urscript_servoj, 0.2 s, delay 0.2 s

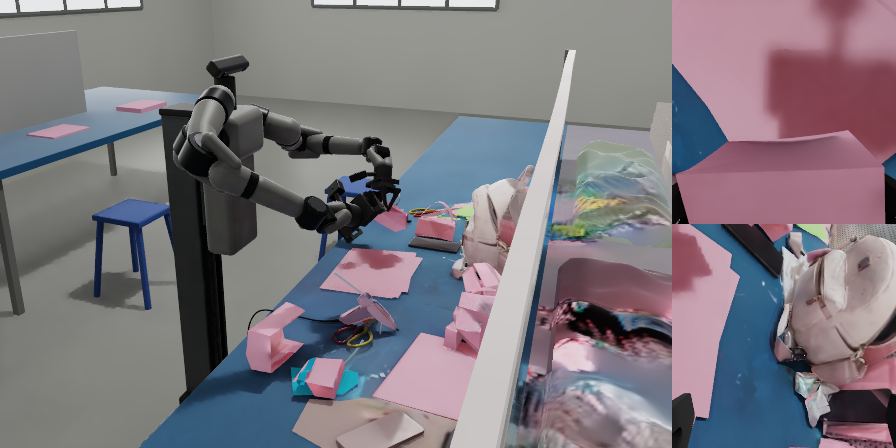R joints -55 62 -72 -99 4 -36 -14, 436 -66 230, 27 88 -38, 67 11 74, 89. L joints 19 70 27 -128 3 -32 -79, 377 229 155, 12 -52 -84, -71 55 -44, 73. Camera 917 -1654 821, -32 88 -34, 94 34 0
servoj([-0.9664, 1.0825, -1.2496, -1.7359, 0.0628, -0.6242, -0.2502]) # right
rq_move(2) # right
servoj([0.3370, 1.2174, 0.4795, -2.2301, 0.0571, -0.5509, -1.3780]) # left
rq_move(48) # left

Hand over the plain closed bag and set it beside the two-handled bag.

servoj([-0.9666, 1.0835, -1.2502, -1.7367, 0.0631, -0.6247, -0.2512]) # right
rq_move(0) # right
servoj([0.5674, 1.3945, 0.7397, -2.4176, -0.2210, -0.3300, -1.5045]) # left
rq_move(77) # left
